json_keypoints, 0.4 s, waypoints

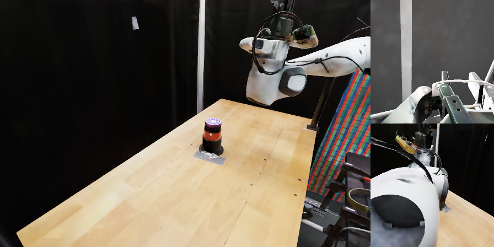R 516 41 594, 1 -23 97, -1 -97 -23, 32. Camera 350 671 473, 56 -68 -48, -77 -63 0
{"arm": {"points": [513.7, 67.8, 476.7, 515.7, 66.3, 599.5, 515.3, 15.3, 587.7]}}

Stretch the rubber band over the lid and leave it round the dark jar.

{"arm": {"points": [513.0, 94.3, 478.7, 513.5, 148.4, 591.7, 512.9, 77.2, 602.8]}}
